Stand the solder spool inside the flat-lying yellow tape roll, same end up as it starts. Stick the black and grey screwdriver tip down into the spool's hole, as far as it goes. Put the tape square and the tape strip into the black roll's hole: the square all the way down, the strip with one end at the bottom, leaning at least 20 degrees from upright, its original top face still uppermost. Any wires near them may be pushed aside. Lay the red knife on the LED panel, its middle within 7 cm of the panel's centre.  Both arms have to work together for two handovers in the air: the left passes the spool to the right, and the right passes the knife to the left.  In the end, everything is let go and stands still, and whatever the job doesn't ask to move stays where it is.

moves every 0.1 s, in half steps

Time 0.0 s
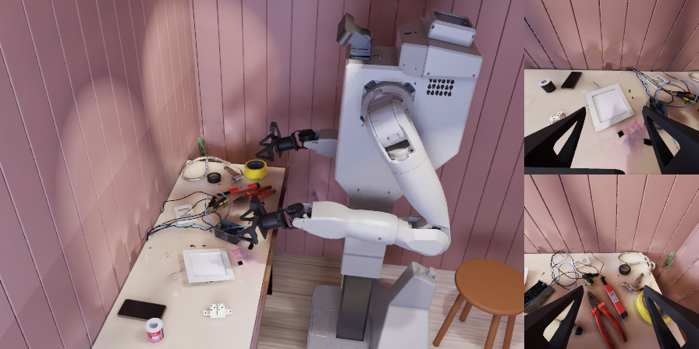C534 R497780702406532514515501599089e654775674 L482785581408537514515498599089e640774563 E500560

B501502494
L506504499 B502504488
L506506499 B503505484
L504504499 B504507481
L504502499 B504508481
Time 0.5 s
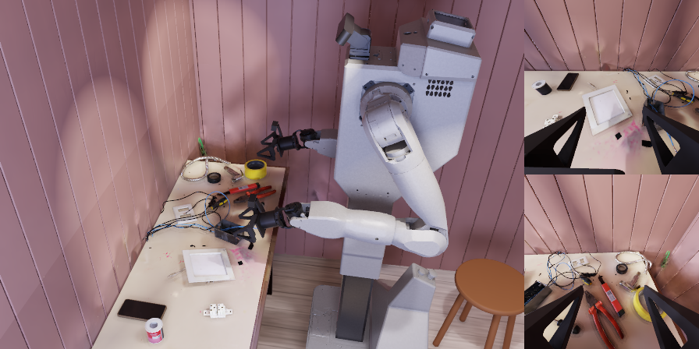C534 R499780705407532517518501598090e655775671 L480785584409537517518498598089e637774561 E500560

L506502499 B504508481
B504508482
B504508482
B505508481
B505508481
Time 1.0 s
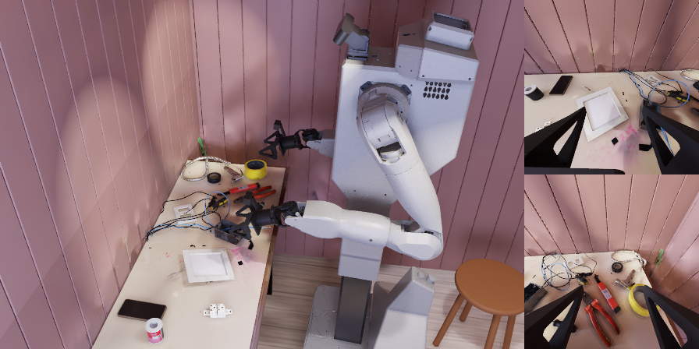C534 R502780708408532522523501597090e656775666 L477785588410537522523498597089e633774557 E500560

B505508481
B505508481
B504508481
B504508481
B504508481
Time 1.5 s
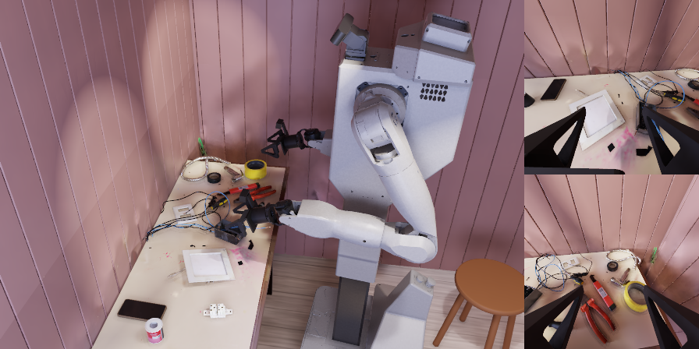C534 R504780710409532526528501596090e657775662 L474785592411537526527498596089e628774554 E500560

B505508481
B505508482
B505508482
B504508482
B504508481
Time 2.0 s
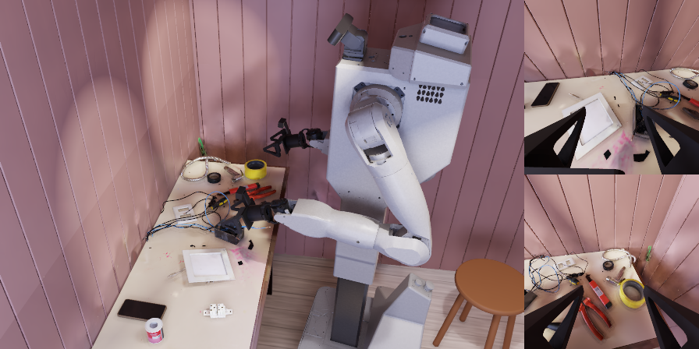C534 R508780713410532531533501594090e657775657 L471785597412537531532498595089e623774551 E500560

B504508481
B504508481
B505508481
B505508481
B505508481
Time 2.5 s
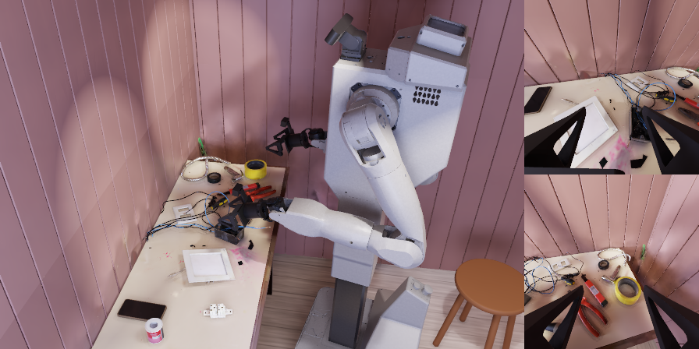C534 R511780716412532535538501593090e657775652 L468785602414537535537498593089e618774548 E500560

B504508481
B504508481
B504508482
B504508481
B504508481
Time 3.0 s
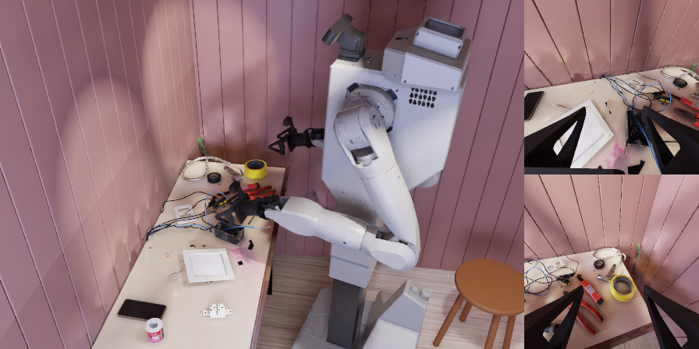C534 R514780719414532540542501591090e657775648 L466785606416537539542498591089e612774545 E500560

B504508481
B504508481
B503506487
B503505493
hold
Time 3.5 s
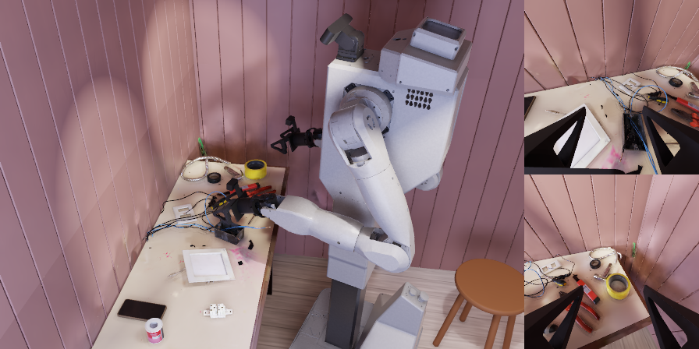C534 R517780721416532543546501589090e657775644 L464785610418537543545498589089e608774543 E500560

hold
hold
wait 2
R493492490500492500500 L494504480
R486482482503486501500 L489508461500502500500
R480476474504478500500 L481514438497504499500
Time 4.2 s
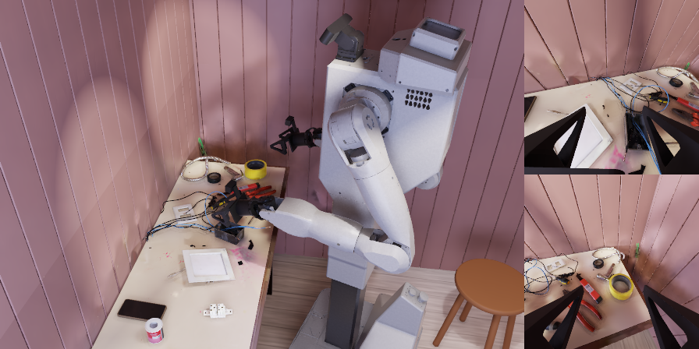C534 R515780718413532538540500592090e657775647 L462785606418537544546498589089e607773541 E500560

R477470473505476502500 L479518428
R480472479504480500500 L482518439
R479472477504480500500 L484520443499504498500
R476470470503476501500 L482518439499506498500
R478472475504478503500 L483518441
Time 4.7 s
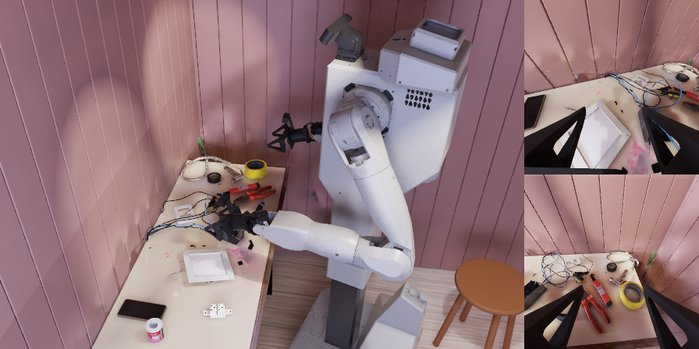C534 R510773711407531522522498598090e659775657 L458788590420538546549498587089e605771532 E500560

R477472478505478502500 L482516435497502499500
R476470472504476500500 L484518438499504498500
R477472473504478500500 L484520443498504496500
R479468477505478502500 L481518436
R476470472505476502500 L481516436497504499500
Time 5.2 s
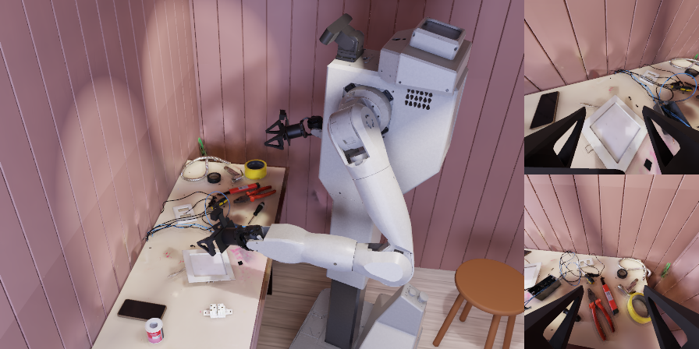C534 R505767705405530504503495600090e657776669 L453791576421539548551498586089e602769523 E500560

R478472475505478502500 L483516441
R479470477505478502500 L483518437497504499495
R477470473504476500500 L482516435499506498495
R478474475504480500500 L482518439
R477472478505480502500 L480516434
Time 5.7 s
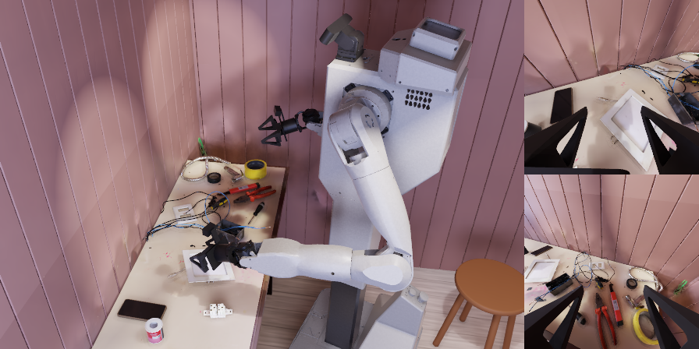C534 R499760698405528487484491598090e653776682 L449794560423540549554500584084e598766515 E500560

R476472472504476500500 L481516436499504498500
R481476476504478500500 L483518441
R477472482505480502495 L479516432497502499500
R477472476504476500495 L479514432498504501500
R478478475504478500500 L482516439
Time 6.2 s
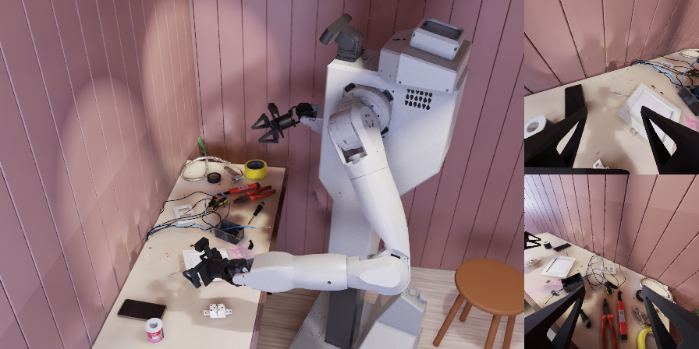C534 R494755690410529469464489593084e646775694 L445798546425541552557500582084e593764509 E500560

R477470482505480502500 L481516436498502496500
R476472476505478502500 L481514436
R479478477503478501500 L481514438497504499500
R477472481503478501500 L477512433
R476470479505478502500 L478512435499504498500
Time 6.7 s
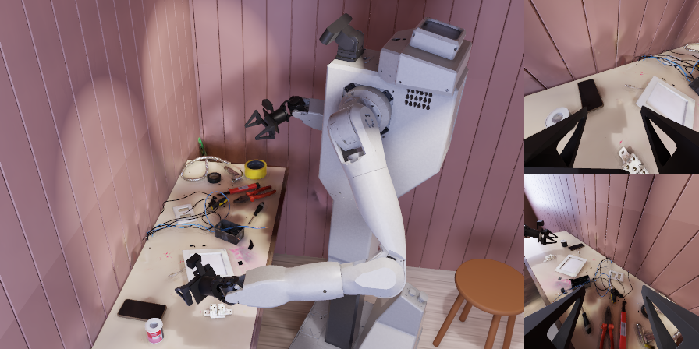C534 R490749684417529453447486584084e636773704 L441802531427542554559499580084e588761503 E500560

R478472480505480502500 L481514440
R477470478505480502500 L478510435498502501500
R476472476505476502500 L477512433498504501500
R477476478504478500500 L479514437
R473474482504480503500 L473506435499502498495
